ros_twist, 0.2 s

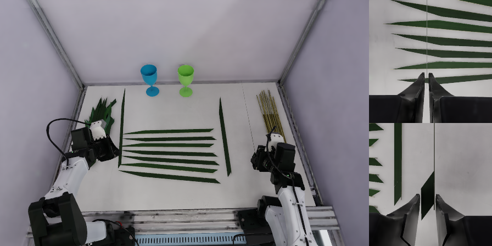R 211 -322 104, 76 5 -65, -10 -98 -19, 20. L 325 255 116, 56 -42 -71, -12 -90 43, 2. Camera -132 26 985, 54 -7 -84, -14 -99 -1

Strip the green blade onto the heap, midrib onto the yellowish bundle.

right_twist: {linear: {x: 0.033, y: -0.308, z: -0.027}, angular: {x: -0.52, y: 0.04, z: -0.36}}
right_gripper: {position: 0.010}
left_twist: {linear: {x: 0.121, y: 0.220, z: -0.048}, angular: {x: 0.36, y: -0.06, z: 0.07}}
left_gripper: {position: 0.000}
